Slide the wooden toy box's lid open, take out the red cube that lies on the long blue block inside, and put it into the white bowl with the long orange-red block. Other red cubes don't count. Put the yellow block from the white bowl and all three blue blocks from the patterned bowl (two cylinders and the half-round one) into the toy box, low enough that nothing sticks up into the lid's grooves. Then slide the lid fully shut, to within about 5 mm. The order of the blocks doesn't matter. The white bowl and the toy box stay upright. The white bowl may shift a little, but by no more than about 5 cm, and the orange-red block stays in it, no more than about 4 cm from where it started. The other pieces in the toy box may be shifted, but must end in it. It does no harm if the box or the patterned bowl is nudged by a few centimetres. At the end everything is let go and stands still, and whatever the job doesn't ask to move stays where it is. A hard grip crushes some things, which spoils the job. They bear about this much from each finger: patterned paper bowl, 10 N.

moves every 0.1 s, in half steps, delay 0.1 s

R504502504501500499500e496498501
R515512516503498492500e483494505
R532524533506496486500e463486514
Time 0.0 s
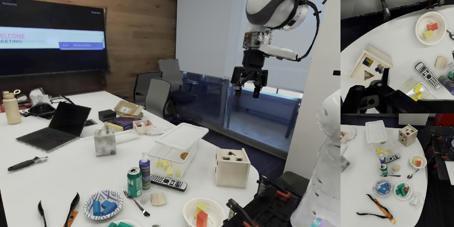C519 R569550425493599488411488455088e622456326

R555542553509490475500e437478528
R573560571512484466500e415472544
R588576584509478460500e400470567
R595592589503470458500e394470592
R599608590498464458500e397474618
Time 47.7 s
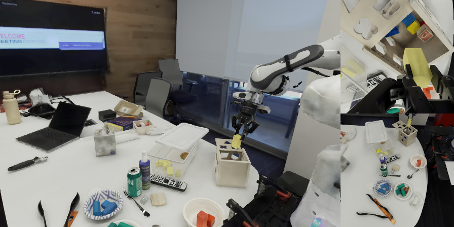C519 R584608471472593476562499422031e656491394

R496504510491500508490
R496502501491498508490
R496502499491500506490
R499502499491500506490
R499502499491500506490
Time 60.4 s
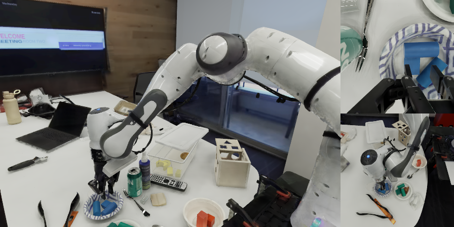C519 R441647412502600499446500416033e536514395

R483558514503492503500
R483546514504494504500
R483540514504494504500
R486536514504494504500
R486534514504494504500
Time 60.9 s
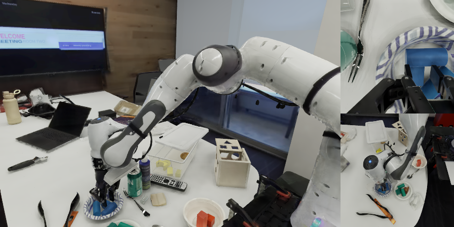C519 R441655412503600498447500415033e535521395

R487534513504494504500
R489536511504494504500
R491536511504494504500
R493534510504494504500
R494532508501494504500
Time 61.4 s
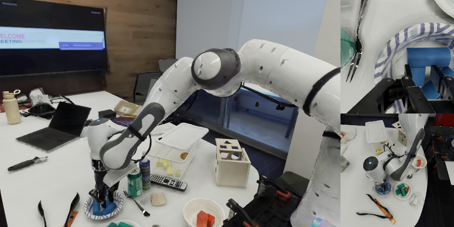C519 R440656413502600499447501415033e535523394

R496532507501494504500
R496532507501494504500
R496530507501494504500
R494524508501496504500
R493518507
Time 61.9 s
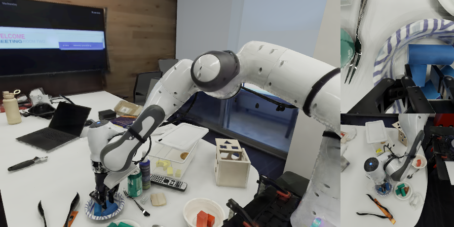C519 R440658413502600500448501414033e534524394

R493518507
R493518507
R493518507
R493518507
R493518507
R494518506
R494518506
R494518506
R494518506
R494506506
R494494506
R494484506
R494472506
R494456506
R496442504
R497410503
R503384500
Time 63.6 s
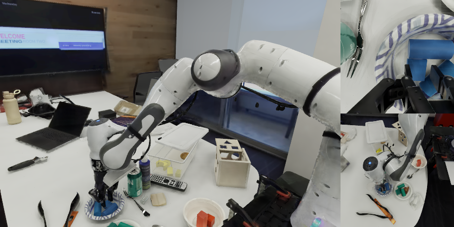C519 R438654414501600501448501414033e535522394

R510382496
R518392493
R524422490
R527452488
R526472486
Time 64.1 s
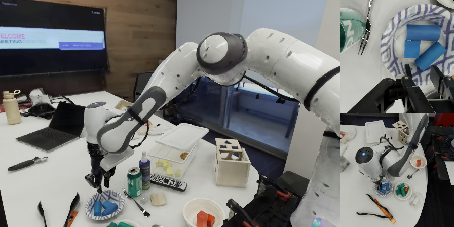C519 R436641416499600502449501414033e537514395

R524480485
R520480486
R517478489
R513476493
R510480496
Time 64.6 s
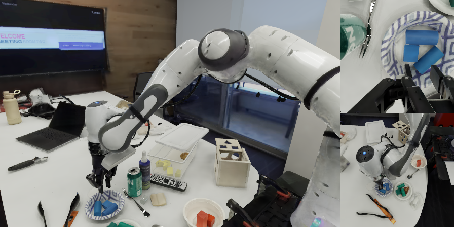C519 R439639414500600500449500414033e538511395

R507488496
R504496496
R500504497
R499506499
R496506501
